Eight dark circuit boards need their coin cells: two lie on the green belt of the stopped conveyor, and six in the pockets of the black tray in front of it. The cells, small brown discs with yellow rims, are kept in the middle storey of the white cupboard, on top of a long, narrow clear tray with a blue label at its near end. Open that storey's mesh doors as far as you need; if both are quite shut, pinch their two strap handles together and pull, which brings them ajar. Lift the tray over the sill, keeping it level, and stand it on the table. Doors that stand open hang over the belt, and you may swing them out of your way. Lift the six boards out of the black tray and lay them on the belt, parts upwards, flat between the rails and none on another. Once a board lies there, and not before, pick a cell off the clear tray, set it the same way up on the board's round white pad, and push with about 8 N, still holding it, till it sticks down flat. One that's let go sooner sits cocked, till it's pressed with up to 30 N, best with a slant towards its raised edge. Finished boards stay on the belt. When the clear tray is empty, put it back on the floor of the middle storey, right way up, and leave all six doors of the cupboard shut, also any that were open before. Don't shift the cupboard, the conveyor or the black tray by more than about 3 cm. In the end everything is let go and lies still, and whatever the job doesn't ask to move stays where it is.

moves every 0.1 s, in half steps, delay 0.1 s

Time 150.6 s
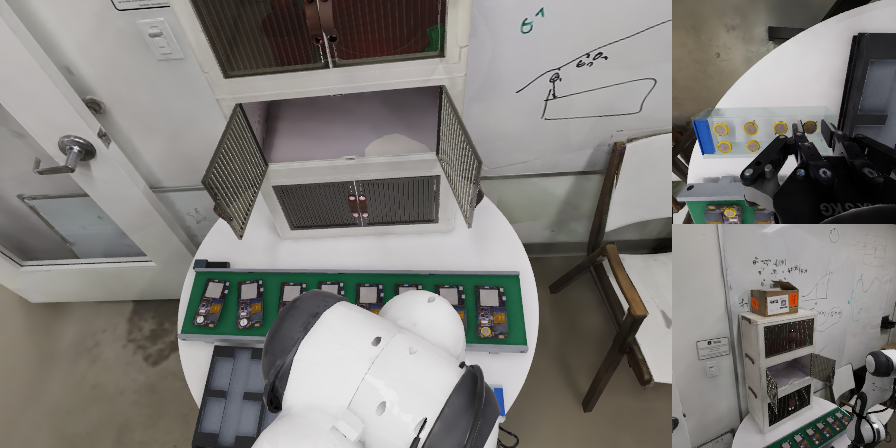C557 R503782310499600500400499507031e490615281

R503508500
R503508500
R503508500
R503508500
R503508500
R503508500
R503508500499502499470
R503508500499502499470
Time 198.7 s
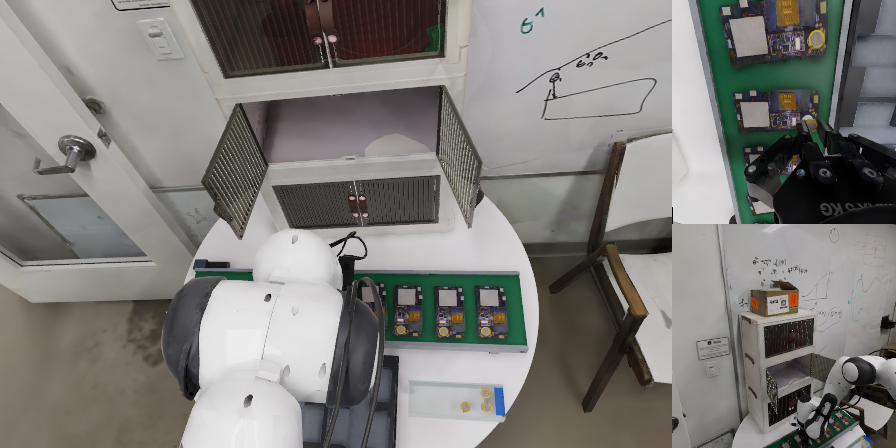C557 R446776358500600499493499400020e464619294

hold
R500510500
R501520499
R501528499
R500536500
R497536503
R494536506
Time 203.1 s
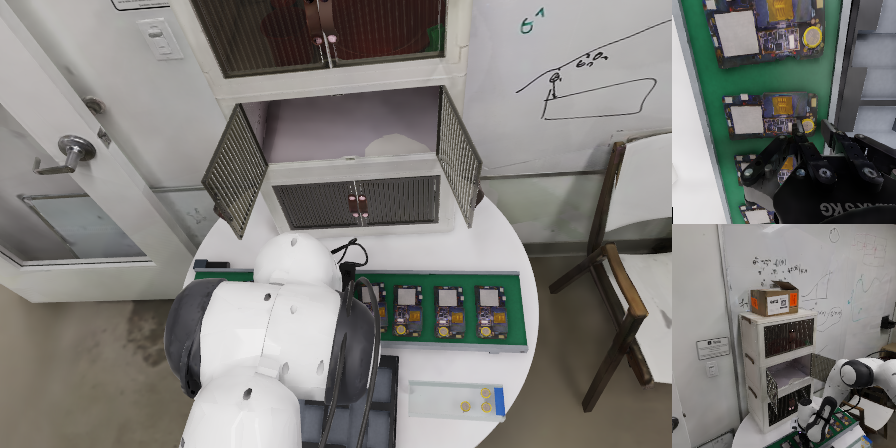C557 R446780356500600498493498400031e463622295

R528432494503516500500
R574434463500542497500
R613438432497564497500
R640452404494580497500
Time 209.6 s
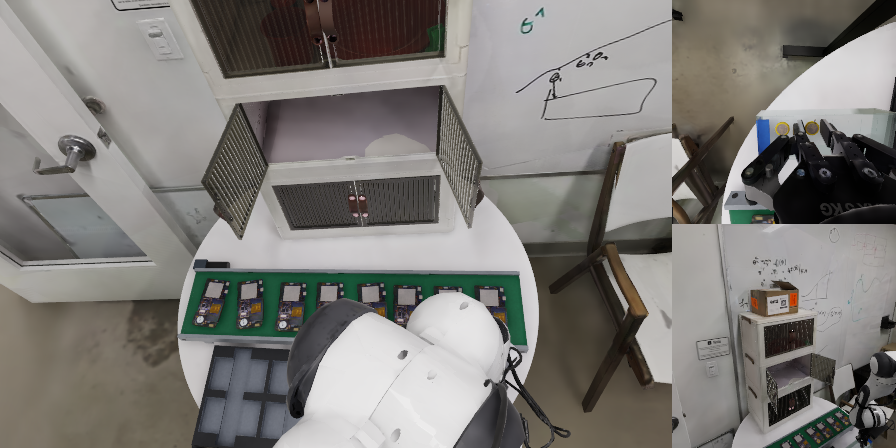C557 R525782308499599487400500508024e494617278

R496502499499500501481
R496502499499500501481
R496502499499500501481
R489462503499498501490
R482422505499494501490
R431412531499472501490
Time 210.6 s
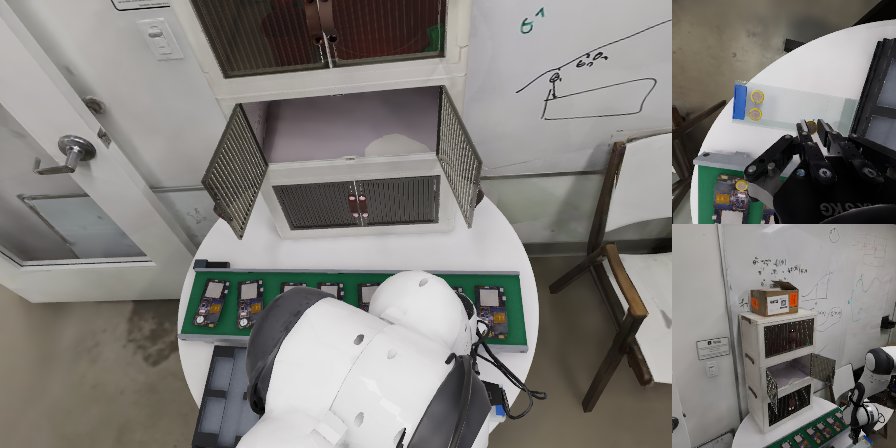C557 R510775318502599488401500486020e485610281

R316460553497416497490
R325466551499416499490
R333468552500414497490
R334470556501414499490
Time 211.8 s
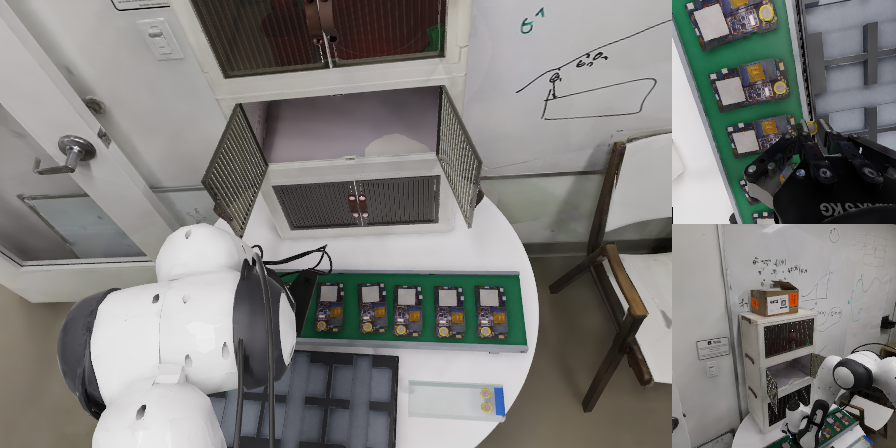C557 R429770352512599497479500402020e443611293

R477544547499476496490
R500532525499486496490
R510516515499492496490
R512500514500494494490
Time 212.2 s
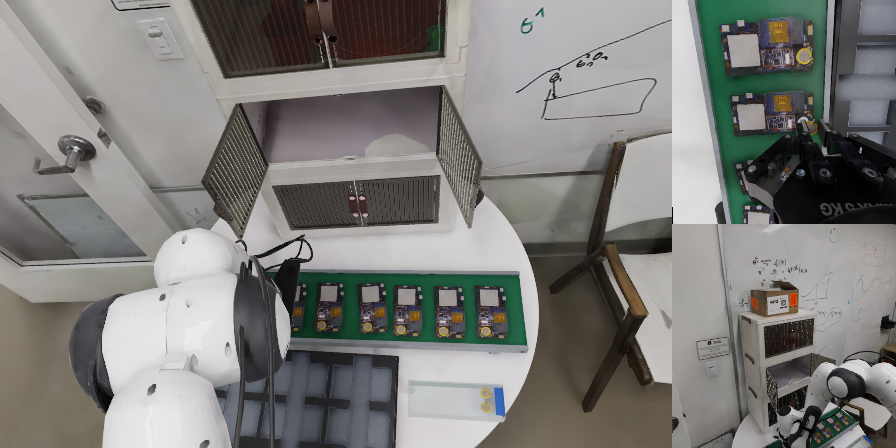C557 R422776358512599498491499400020e440619296

R510488513501494496490
R509486508501494496490
R509486508501496496490
R509488506
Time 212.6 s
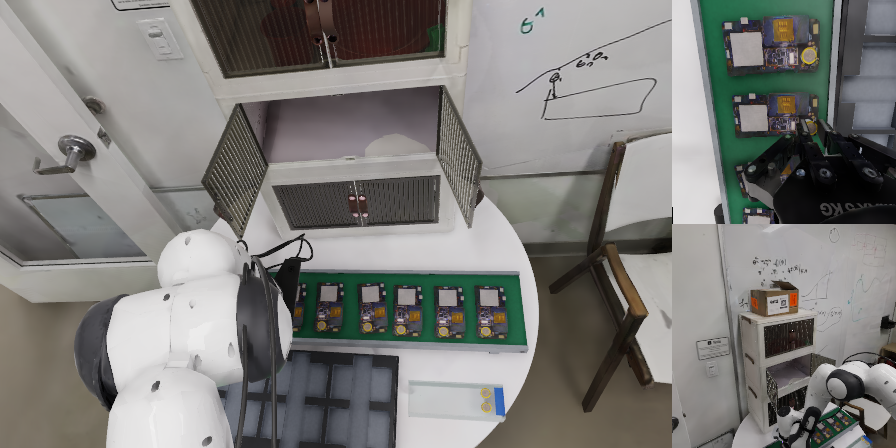C557 R423777359513599499492500400020e440621296

R507488504
R506490500
R503492497
R500492497
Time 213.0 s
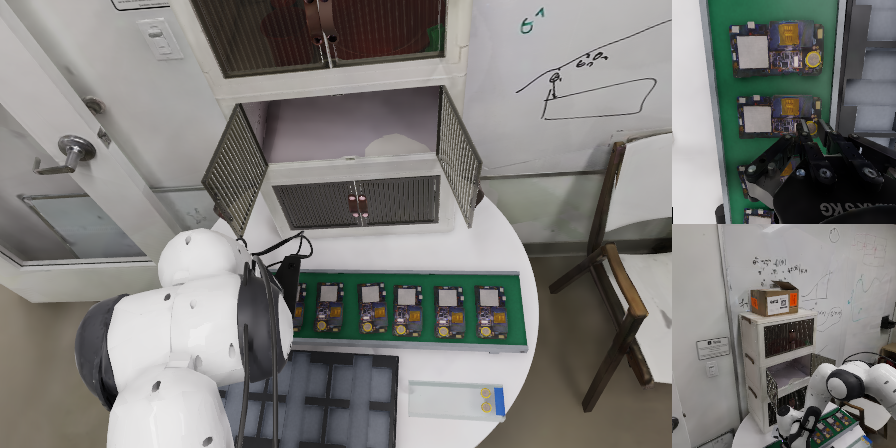C557 R424777360514599499494500400020e440621296

R499494496
R497494494
R498496493
R497498492
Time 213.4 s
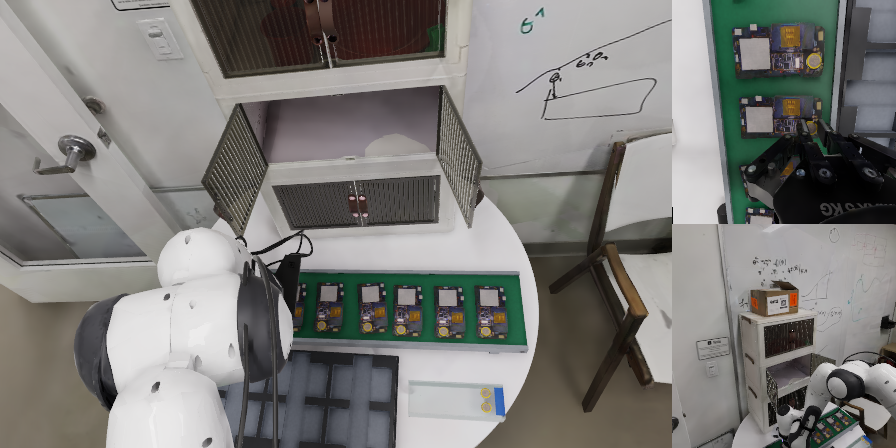C557 R424776360514599499493500400020e440620296

R497498492
R497500494
hold
hold
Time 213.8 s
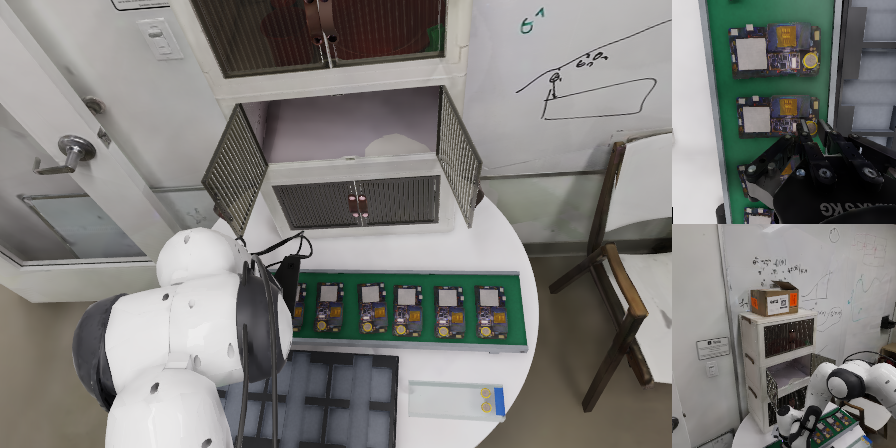C557 R424776359514599499493500400020e440620296

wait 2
R497508500
R497516497499504501490
R497524497
R497532500
R496534501
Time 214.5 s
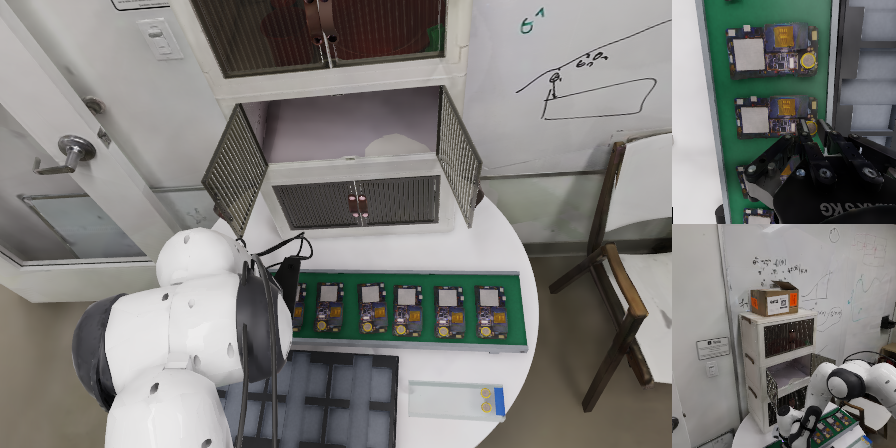C557 R424776358514599499492500400020e440620296

R497534503
R496532507
R496530510
R496530510
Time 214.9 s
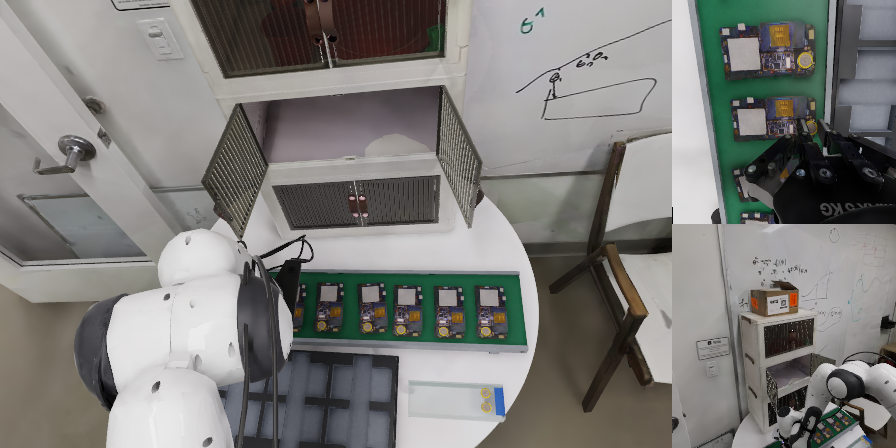C557 R424777357514599498491499400020e440620296

R496534510
R496532510
R496532510
R497532509
R497530509
R497530509
R497530509
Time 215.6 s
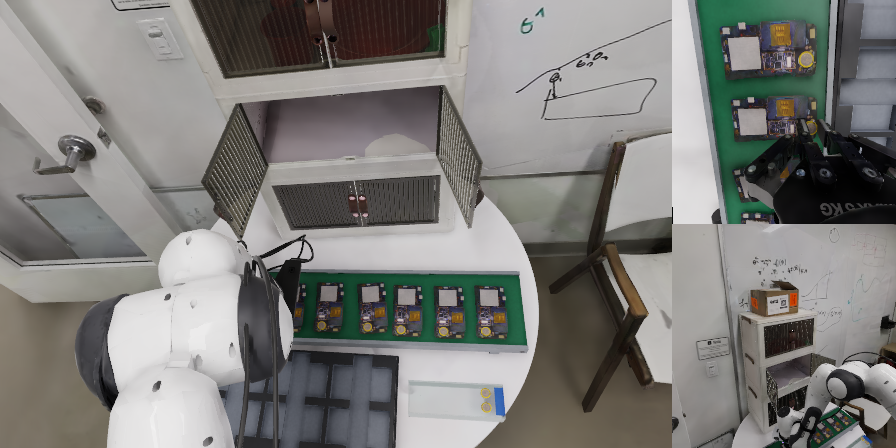C557 R423778358514599498491499400020e440621297

R499530507
R500524506
R500514506
R500514506
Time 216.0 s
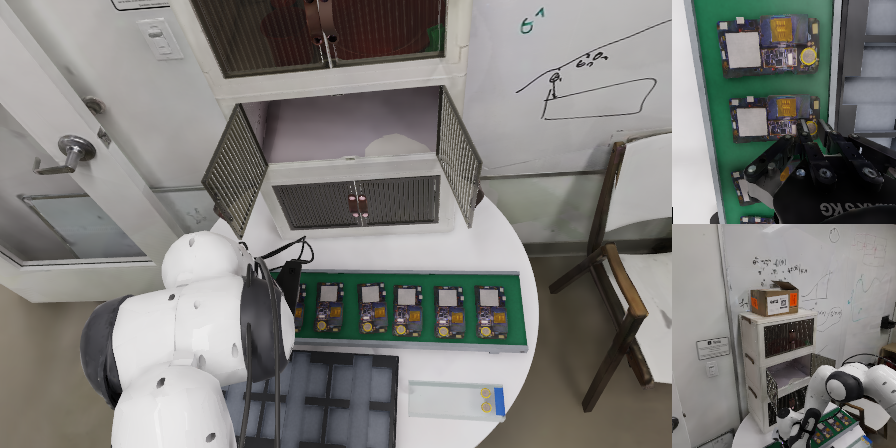C557 R423780358514599498491499400020e440623297

R500514506
R500514506
R500514506
R500514506
R500514506
R500514506
R500514506
R500514506
R500506503501500501514
R501498501501500501511
R501498501501500501511
R502498507
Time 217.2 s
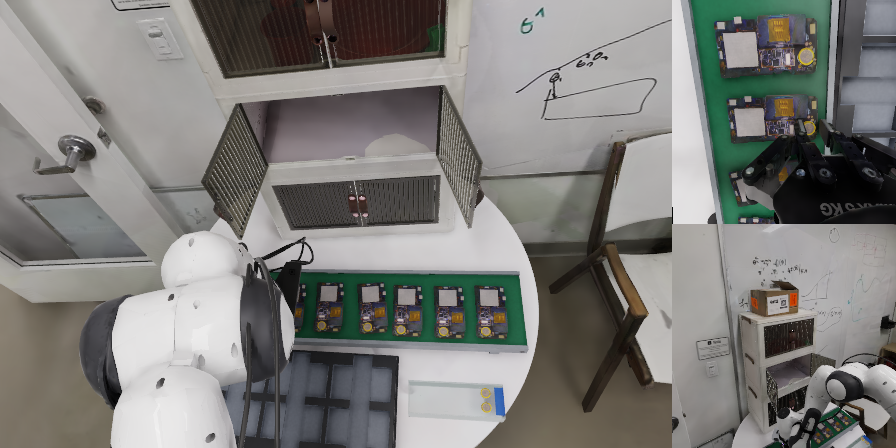C557 R423780357514599497491498400028e440622297

R518466504504504501500
R535432498504508501500
R586434477504520501500
R631442454504530501500
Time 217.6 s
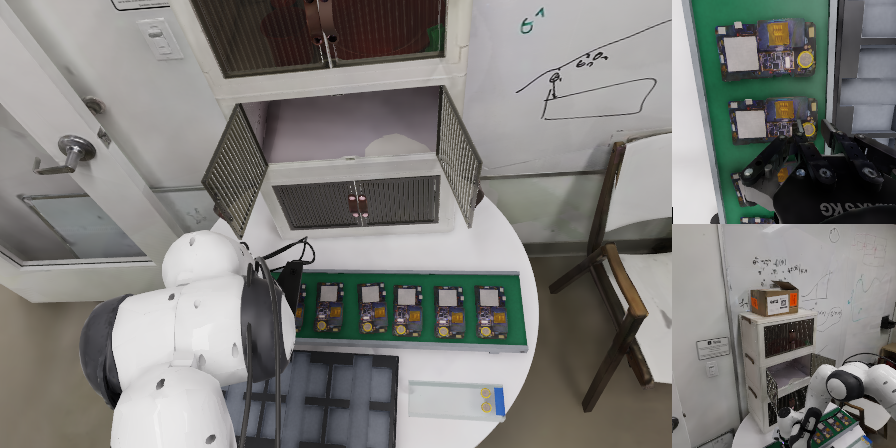C557 R425778357514599498489499401031e442621297

R662456434504538504500
R671468421504540504500
R670472417504542507500
R663472418504542507500
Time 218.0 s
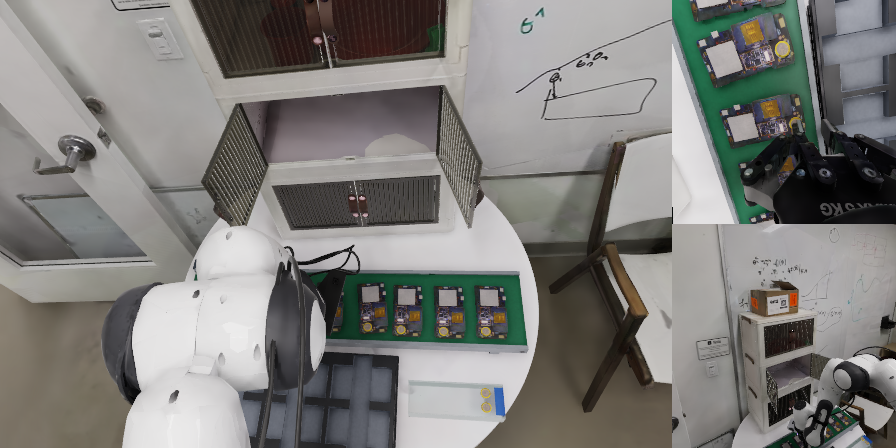C557 R449776351514599497472501404031e452616295

R656470422506546506500
R653470425506552506500
R653470428506562506500
R652468430507570507500
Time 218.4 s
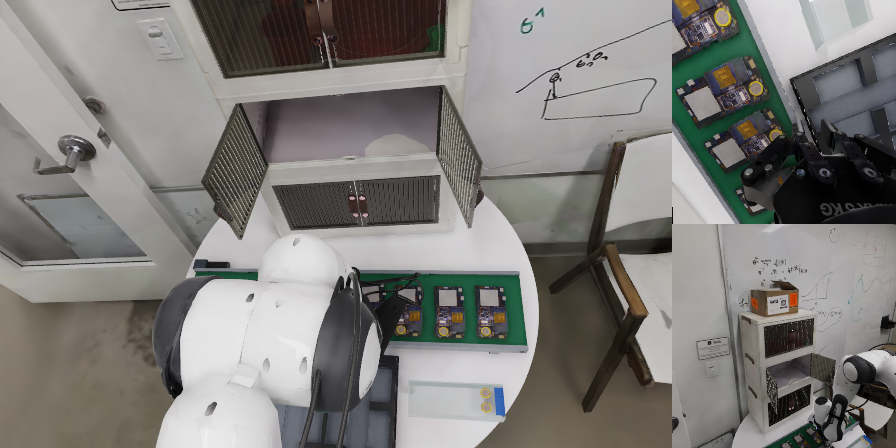C557 R475777340511599496450502413031e466614292

R652468432510580507500
R652468432510586507500
R649468435510590507500
R645470437510592507500
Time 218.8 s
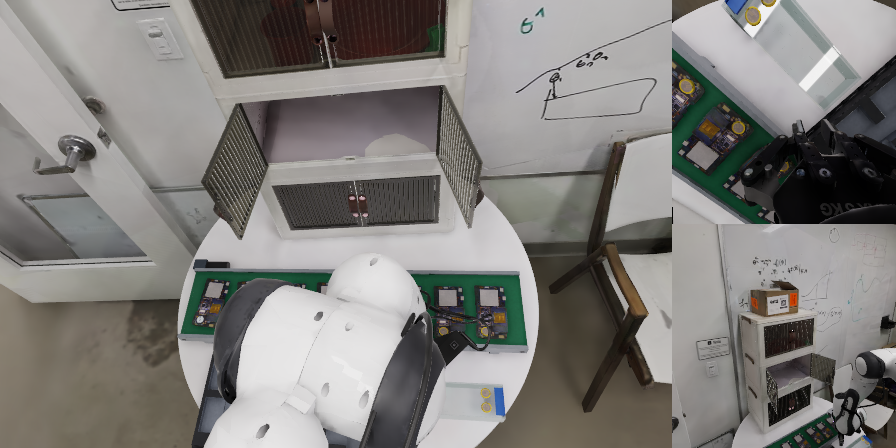C557 R500777330507600495420503440031e481613286

R642470443510592507500
R642472448510592507500
R628486460510582507500
R611504466509574506500
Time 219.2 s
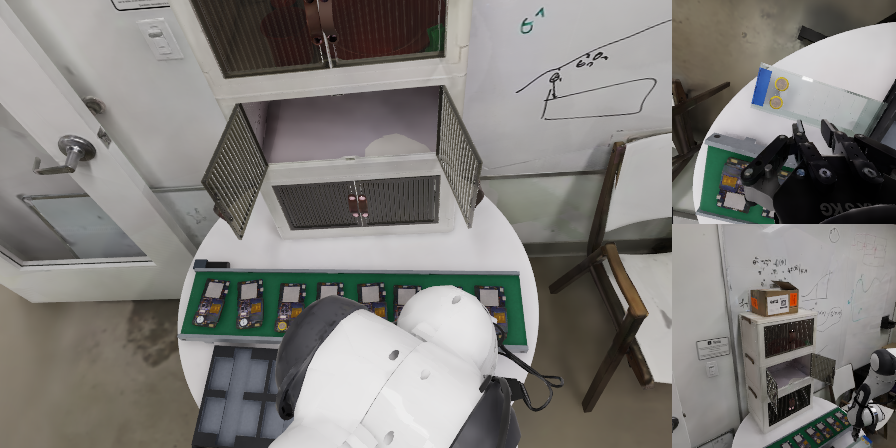C557 R524776319503600497402503482031e494614277

R566518483506548506500
R527528498503528506500
R500522511501514504500
R492510517501508504500
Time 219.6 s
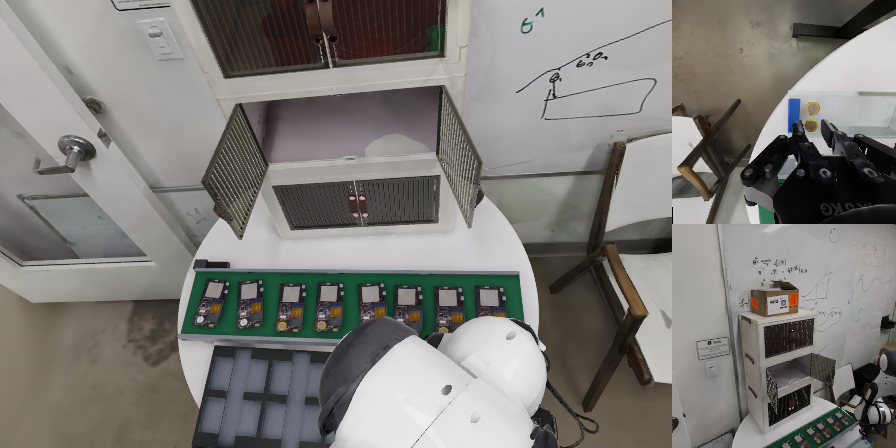C557 R536779314501600499400502506031e502616272

R495498517
R500492514
R502488510
R502488507
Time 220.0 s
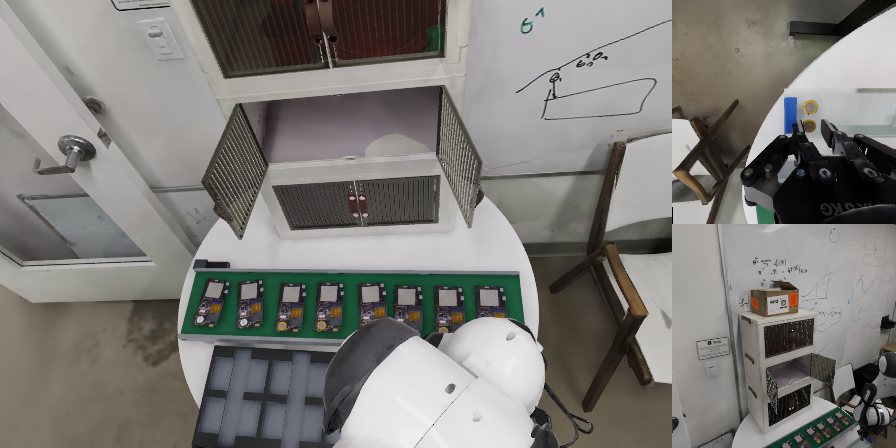C557 R535781315501600500400501507031e502618272

R500490506
R499490501
R499492499
R500492497
